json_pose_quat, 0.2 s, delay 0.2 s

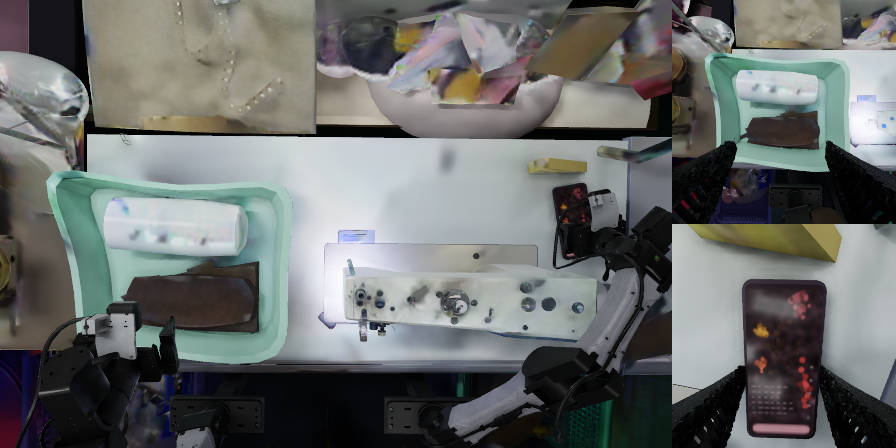R 431 -551 21, 29 8 -95, 19 -98 -2, 76. L 275 289 316, 49 2 -87, 0 -100 -2, 94. Camera 462 -12 1098, -3 -1 -100, 1 -100 1
{"right": {"position": [0.431, -0.551, 0.021], "rotation": [0.026, -0.984, -0.093, -0.150], "gripper": 0.076}, "left": {"position": [0.275, 0.289, 0.316], "rotation": [0.012, -0.967, 0.002, -0.255], "gripper": 0.094}}

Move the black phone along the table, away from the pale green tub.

{"right": {"position": [0.429, -0.553, 0.015], "rotation": [0.024, -0.984, -0.094, -0.147], "gripper": 0.035}}
